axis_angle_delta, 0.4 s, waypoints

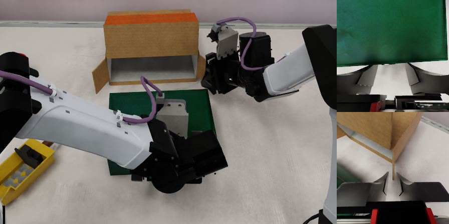R 468 -107 41, 70 56 -45, 62 -79 -2, 24. L 198 -2 43, 76 2 -65, 1 -100 -2, 81. Camera -246 -5 699, 67 0 -74, 1 -100 1

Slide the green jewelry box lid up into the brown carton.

right position: 0.9 0.3 1.2; rotation: 0.15 -0.96 0.24 2.0; gripper: 0.0
left position: 4.3 -0.2 0.3; rotation: -0.66 -0.54 0.51 3.5; gripper: 8.2
